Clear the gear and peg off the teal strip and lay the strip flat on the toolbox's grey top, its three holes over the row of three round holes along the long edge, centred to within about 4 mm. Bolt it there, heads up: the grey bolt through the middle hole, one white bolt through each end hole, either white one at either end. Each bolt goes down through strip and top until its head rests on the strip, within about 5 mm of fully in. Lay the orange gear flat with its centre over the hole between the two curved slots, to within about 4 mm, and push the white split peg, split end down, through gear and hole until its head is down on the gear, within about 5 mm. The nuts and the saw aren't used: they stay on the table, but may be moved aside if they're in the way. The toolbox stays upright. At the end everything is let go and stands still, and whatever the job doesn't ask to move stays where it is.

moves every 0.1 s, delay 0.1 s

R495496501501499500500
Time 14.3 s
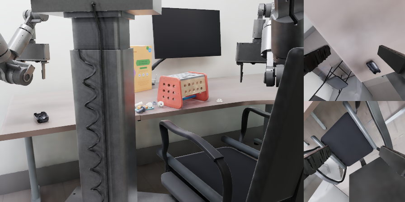C514 R616553544499600505598502482096e614538489 L350553585497600498599502487096e340538536

R489493502501498501500
R474492505503496502500
R461491507505494502500
R449492509506491502500
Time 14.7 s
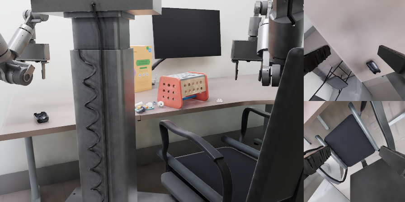C514 R605550546497600509599504488096e608538491 L350553585497600498599502487096e340538536

R441492511507490503500e473503505
R438492511508490503500e473502503
R439493510508489502500
R437493510508489502500
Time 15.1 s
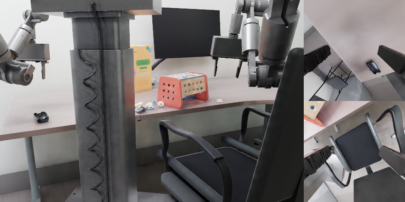C514 R579546551491598520600508505096e596539493 L350553585497600498599502487096e340538536

R437493511508490502500
R438493510508490502500
R438493510509490502500
R438493510509490501500
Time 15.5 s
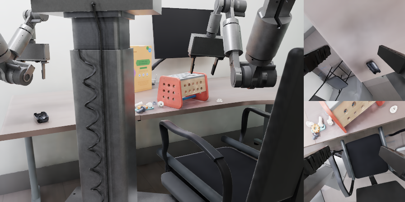C514 R553543556484594531597509521096e582539493 L350553585497600498599502487096e340538536

R438493509508490501500e476497501
R443493509508491501500e480497501
R449494508508492500500
R458495506506494500500
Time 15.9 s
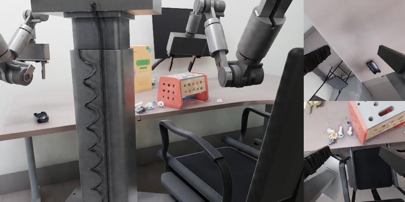C514 R528540560479589540593506535096e572538492 L350553585497600498599502487096e340538536

R467496505504495500500
R478498503503496500500
R487499502502498500500
R494500501
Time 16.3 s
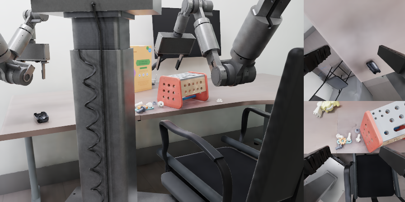C514 R518539561476587543591504541096e567537492 L350553585497600498599502487096e340538536

R498500500
hold
hold
R496505501498501499467
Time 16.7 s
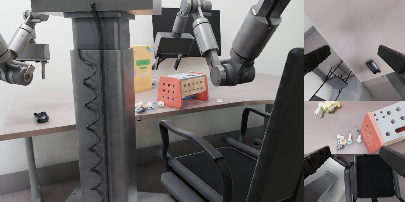C514 R518539561476587544591504541096e566537492 L350553585497600498599502487096e340538536

R492511502496502499467
R482523505493503498488
R473533507489505496500
R465541508486507494500
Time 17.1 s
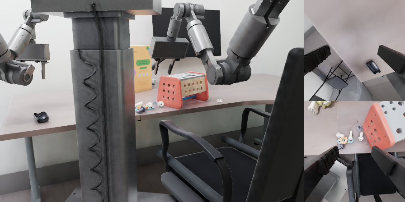C514 R510549564482592535594505535063e560534493 L350553585497600498599502487096e340538536

R461546510485508494500
R462546510485507494500
R464544509486507493500
R472537507490505495500
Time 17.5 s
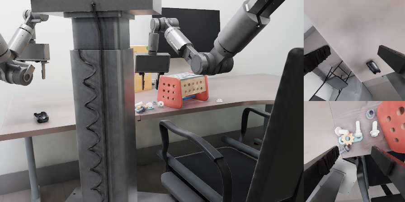C514 R495570568495599515598501522063e547525498 L350553585497600498599502487096e340538536

R481532506494503497500
R490524504497502498500
R496516501e503496508
R499508500e505499506
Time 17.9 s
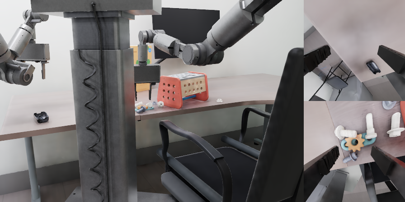C514 R489580569498600509598500519063e542519502 L350553585497600498599502487096e340538536

R502502502
hold
hold
hold
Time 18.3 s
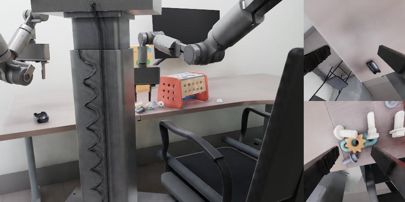C514 R489581570499600509598500519063e543519503 L350553585497600498599502487096e340538536

R500504500
R500509501
R500516501
R501520501499501500500
R501516501
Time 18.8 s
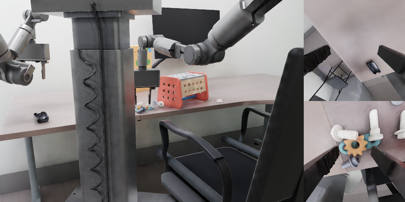C514 R489587570499600509598500519063e543519503 L350553585497600498599502487096e340538536

R500510501
R500505500
Re504501503
Re504501503
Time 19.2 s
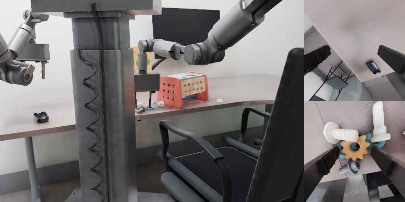C514 R489590570498600508598500518063e543519504 L350553585497600498599502487096e340538536

hold
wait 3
R500501500
R500503500
R500502500
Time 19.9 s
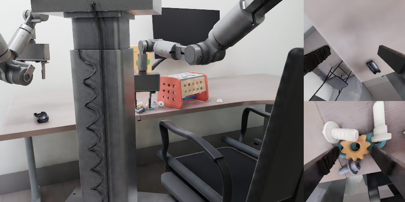C514 R489590571499600509598500518063e544519504 L350553585497600498599502487096e340538536

hold
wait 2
R500500500500499500495
R500500500500499500495
R500500500500500500491
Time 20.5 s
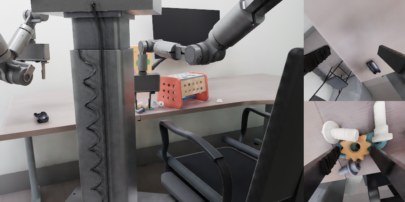C514 R489590571498600508598500519059e544519504 L350553585497600498599502487096e340538536

R500500500500500500491
R500500500500500500491
R500500500500500500491
R500500500500500500491
